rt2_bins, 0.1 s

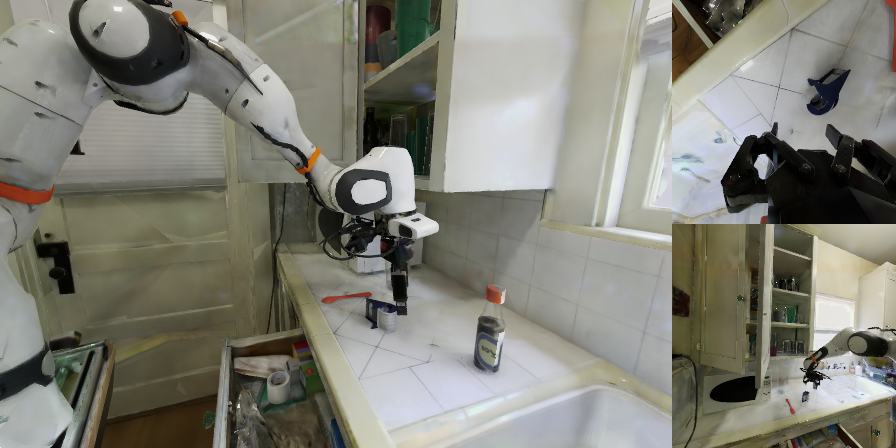R 658 -192 90, 10 -7 -99, 76 65 2, 84. Camera 209 -572 390, 56 80 -20, 82 -57 0

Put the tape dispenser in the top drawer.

0 129 134 128 128 128 127 14
